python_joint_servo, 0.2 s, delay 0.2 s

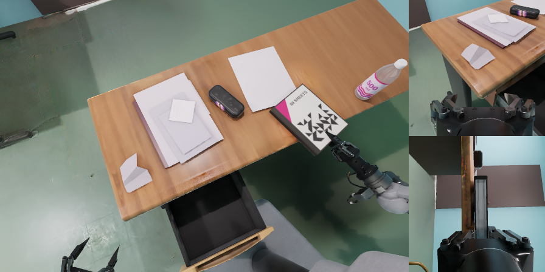R joints 49 -39 -148 102 -36 -10 62, 256 -446 270, 100 -6 0, 0 0 100, 20. L joints -23 -4 70 -94 -59 13 45, 490 324 350, 42 -61 -67, -82 -57 1, 87. Camera 358 78 1024, 24 -24 -94, -68 -73 1
right.servo_j([0.857, -0.689, -2.575, 1.779, -0.633, -0.182, 1.074])
right.gripper.move(0.020)
left.servo_j([-0.397, -0.078, 1.224, -1.642, -1.035, 0.219, 0.793])
left.gripper.move(0.087)

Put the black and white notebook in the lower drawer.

right.servo_j([0.758, -0.679, -2.506, 1.840, -0.623, -0.186, 1.083])
right.gripper.move(0.000)
left.gripper.move(0.088)
